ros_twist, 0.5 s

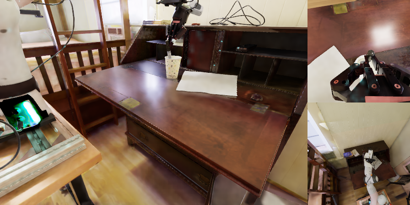R 613 -163 177, -42 13 -90, 26 97 2, 18. Camera -34 -640 281, 65 59 -48, 67 -74 -1

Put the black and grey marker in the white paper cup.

twist: {linear: {x: 0.000, y: 0.000, z: -0.037}, angular: {x: -0.01, y: 0.00, z: -0.01}}
gripper: {position: 0.000}
